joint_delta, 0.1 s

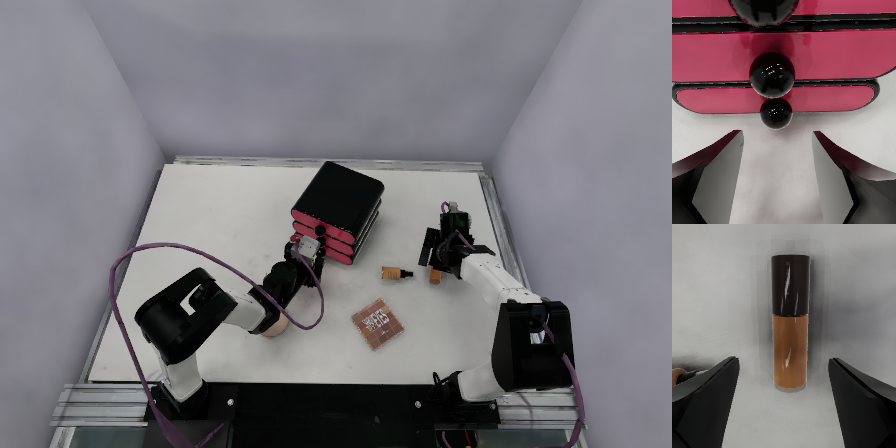R joints 3 89 52 -21 11 15, 351 -308 69, 55 -15 -82, -26 -97 0, 66. L joints -43 106 32 58 -14 -4, 355 38 74, 86 -44 -24, -46 -89 1, 54. Camera -99 0 938, 55 -2 -84, 0 -100 3

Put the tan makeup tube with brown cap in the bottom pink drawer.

R496506490516498495501 L503599517588492507502
